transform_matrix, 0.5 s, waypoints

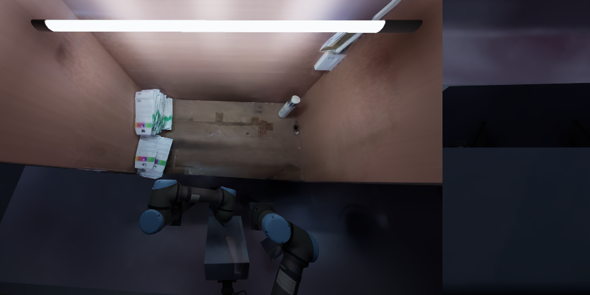R -453 -90 -345, 83 6 -55, 7 -100 0, 87. L -149 -70 -509, -89 -7 -44, 8 -100 0, 87. Camera 214 -48 895, 25 3 -97, 4 -100 -2
right matrix: 0.553 0.072 0.830 -0.453 0.040 -0.997 0.060 -0.090 0.832 0.000 -0.555 -0.345; gripper: 0.087
left matrix: 0.443 0.078 -0.893 -0.149 0.039 -0.997 -0.068 -0.070 -0.896 -0.005 -0.444 -0.509; gripper: 0.087

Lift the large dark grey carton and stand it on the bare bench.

right matrix: 0.556 0.065 0.829 -0.458 0.035 -0.998 0.055 -0.075 0.830 -0.001 -0.557 -0.305
left matrix: 0.411 0.008 -0.912 -0.154 0.005 -1.000 -0.007 -0.075 -0.912 -0.001 -0.411 -0.474
